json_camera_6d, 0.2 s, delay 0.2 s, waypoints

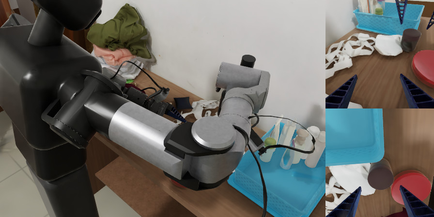R 181 139 930, -1 77 64, -74 42 -52, 70. L 66 70 1062, 89 45 0, -31 61 -73, 80. Camera 790, 0 -77 -64
{"right": {"position": [0.181, 0.139, 0.930], "rotation": [0.673, 0.475, -0.567, -0.740, 0.424, -0.522], "gripper": 0.070}, "left": {"position": [0.066, 0.070, 1.062], "rotation": [0.329, -0.655, -0.680, -0.306, 0.608, -0.733], "gripper": 0.080}}

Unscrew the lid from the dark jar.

{"right": {"position": [0.181, 0.158, 0.944], "rotation": [0.673, 0.474, -0.568, -0.740, 0.425, -0.521], "gripper": 0.070}, "left": {"position": [0.066, 0.070, 1.062], "rotation": [0.329, -0.654, -0.681, -0.306, 0.608, -0.732], "gripper": 0.080}}
